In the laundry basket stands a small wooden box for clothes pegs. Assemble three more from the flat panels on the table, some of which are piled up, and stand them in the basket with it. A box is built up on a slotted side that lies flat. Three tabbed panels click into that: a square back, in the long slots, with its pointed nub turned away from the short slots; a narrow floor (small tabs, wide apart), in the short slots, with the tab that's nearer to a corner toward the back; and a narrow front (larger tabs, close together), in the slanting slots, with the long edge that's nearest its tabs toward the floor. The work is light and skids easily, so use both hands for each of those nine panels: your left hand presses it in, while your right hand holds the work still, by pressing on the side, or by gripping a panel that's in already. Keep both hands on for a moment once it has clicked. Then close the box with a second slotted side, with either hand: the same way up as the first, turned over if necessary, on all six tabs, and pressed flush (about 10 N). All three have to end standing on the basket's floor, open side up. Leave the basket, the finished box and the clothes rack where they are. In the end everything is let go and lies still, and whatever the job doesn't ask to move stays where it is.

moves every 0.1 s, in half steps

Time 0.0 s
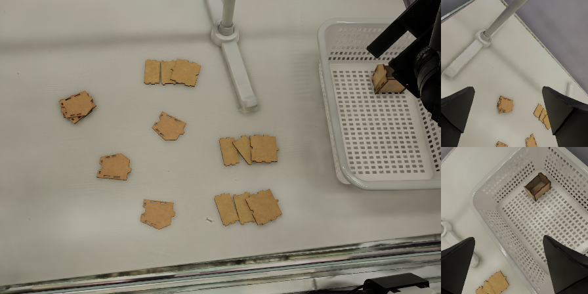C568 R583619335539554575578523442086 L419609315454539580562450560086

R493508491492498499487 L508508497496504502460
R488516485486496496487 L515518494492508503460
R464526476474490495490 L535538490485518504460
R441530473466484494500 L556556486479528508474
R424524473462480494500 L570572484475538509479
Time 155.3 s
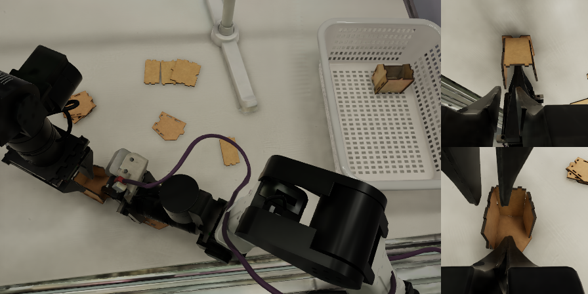C568 R464676296409520537537500593000 L461661295498600494545507589018

R510520497497502492500 L496528504
R510520497497502492500 L497528506506500497500
R510520497497502494500 L503520510506502497500
R510520497497502494500 L503516510506502497500
R510520497497502492500 L503514510
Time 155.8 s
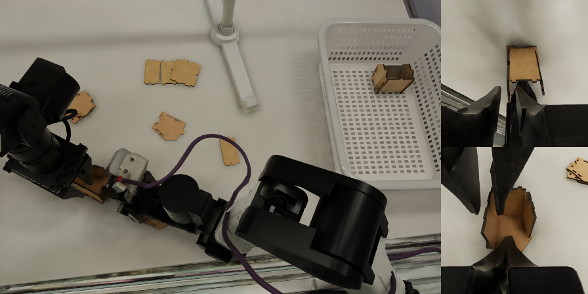C568 R464676296409520537537500593000 L460666294499600494544506590018

R510520497497502492500 L501514506502502498500
R510520497497502492500 L502510504
R510520497497502494500 L503506506
R510520497497502494500 L502506504
R510520497497502494500 L502504504
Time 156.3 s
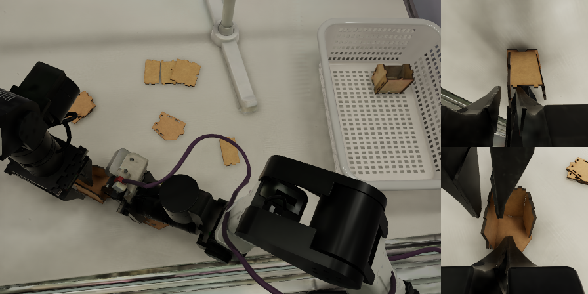C568 R464676296409520537537500593000 L460667294499600494544506590018

R510520497497502492500 L502502504
R510520497497502492500 L502502504
R510520497497502492500 L502502504
R510520497497502494500 L502502504500502498494
R510520497497502494500 L502502504500502500494
R510520497497502494500 L502502502498502500492
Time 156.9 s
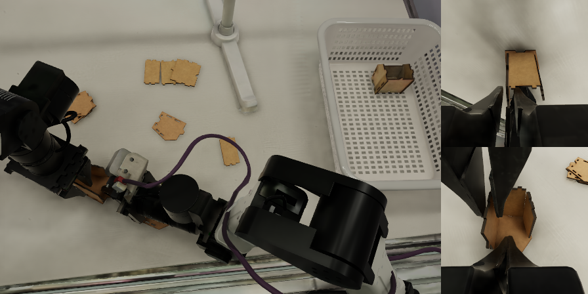C568 R464676296409520537537500593000 L460667294499600495544505590013

R510520497497502492500
R510520497497502492500
R510520497497502492500 L504500502
R510520497497502492500 L502498502
R510520497497502494500 L502498502
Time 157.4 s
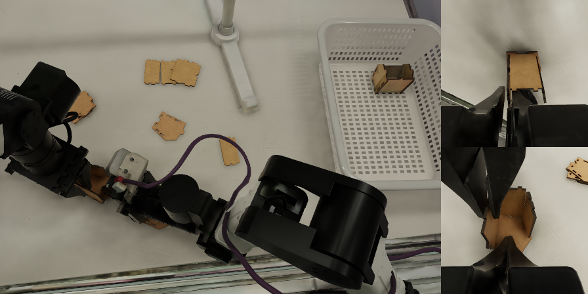C568 R464676296409520537537500593000 L460668294498600494545506589009

R510520497497502494500 L502498502502500500492
R510520497497502492500 L502498502502500500492
R510520497497502492500
R510520497497502492500
R510520497497502492500 L500496498
R510520497497502494500 L500494498498498500500
R510520497497502494500 L500490498
R510520497497502492500 L500488502
R510520497497502492500 L502488502
R510520497497502492500 L502486502502500500498
R510520497497502492500 L502488502
R510520497497502492500 L502486504
R510520497497502492500 L500486504
R510520497497502492500 L502486504
R510520497497502494500 L502488504
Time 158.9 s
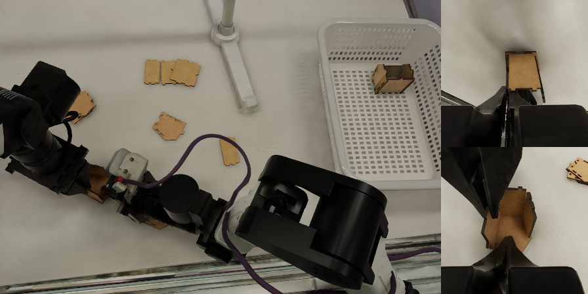C568 R464676296409520537537500593000 L460668294499600494545506589003

R510520497497502492500 L502488502
R510520499497502492500 L502488504
R510522499497502492500 L502490504
R512522499495504491500 L502492504
R512524497495502491500 L504494504
